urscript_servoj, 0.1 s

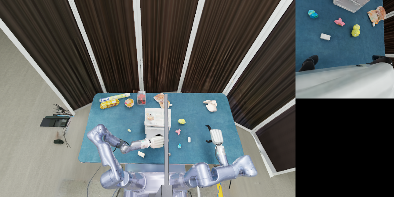R joints 11 -68 -2 -92 -82 90 -13, 341 -395 212, 48 42 -77, 85 -1 52, 105, tips -7 67 139, -11 157 137, -22 85 85, -38 77 76, -54 79 68. L joints -68 -75 -4 -119 66 41 80, 294 -13 188, 42 -2 -91, -5 -100 0, 82, tips -5 77 133, 5 144 143, 19 82 84, 31 76 70, 49 80 63. Camera -117 45 1411, 54 1 -84, 0 -100 -1
servoj([0.1981, -1.1878, -0.0353, -1.6003, -1.4335, 1.5715, -0.2188]) # right
rq_move(0) # right
set_thumb([-0.007, 0.067, 0.139]) # right
set_index([-0.011, 0.157, 0.137]) # right
set_middle([-0.022, 0.085, 0.085]) # right
set_ring([-0.038, 0.077, 0.076]) # right
set_little([-0.054, 0.079, 0.068]) # right
servoj([-1.1861, -1.3054, -0.0723, -2.0724, 1.1435, 0.7192, 1.3883]) # left
rq_move(51) # left
set_thumb([-0.005, 0.077, 0.133]) # left
set_index([0.005, 0.144, 0.143]) # left
set_middle([0.019, 0.082, 0.084]) # left
set_ring([0.031, 0.076, 0.070]) # left
set_little([0.049, 0.080, 0.063]) # left

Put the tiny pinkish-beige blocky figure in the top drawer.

servoj([-1.1884, -1.2993, -0.0747, -2.0785, 1.1367, 0.7182, 1.3878]) # left
rq_move(37) # left
set_index([0.005, 0.143, 0.143]) # left
